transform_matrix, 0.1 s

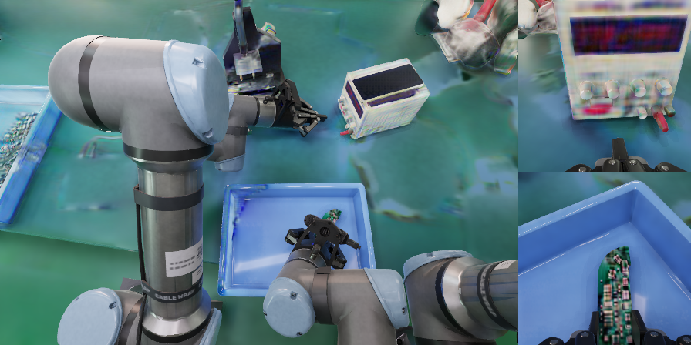R 240 -82 45, 53 -21 -82, -37 -93 0, 32. L 586 -62 38, 30 -84 -45, -94 -34 0, 1. Camera 85 -9 764, 39 13 -91, 15 -99 -7
right matrix: 0.765 -0.366 0.529 0.240 -0.301 -0.931 -0.208 -0.082 0.569 0.000 -0.823 0.045; gripper: 0.032
left matrix: 0.152 -0.941 0.301 0.586 -0.427 -0.337 -0.839 -0.062 0.891 -0.001 -0.453 0.038; gripper: 0.001

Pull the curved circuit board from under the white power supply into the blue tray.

right matrix: 0.764 -0.366 0.531 0.239 -0.301 -0.931 -0.209 -0.082 0.570 0.000 -0.821 0.023; gripper: 0.046
left matrix: 0.151 -0.942 0.301 0.586 -0.427 -0.336 -0.839 -0.062 0.892 -0.001 -0.453 0.038; gripper: 0.000
